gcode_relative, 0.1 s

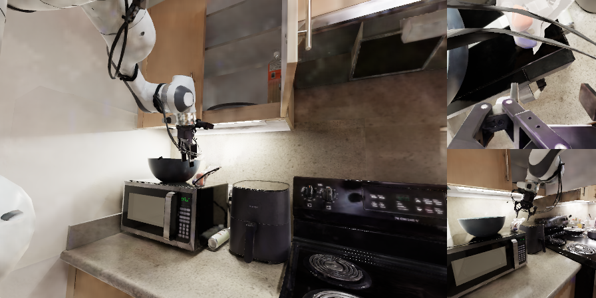R 638 131 389, 37 12 -92, -49 -82 -30, 69. Camera -28 -296 389, 93 37 8, 36 -93 3

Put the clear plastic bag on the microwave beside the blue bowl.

G91 G1 X0.2 Y0.3 Z0.6 A0.0 B0.0 C0.0 S70.2
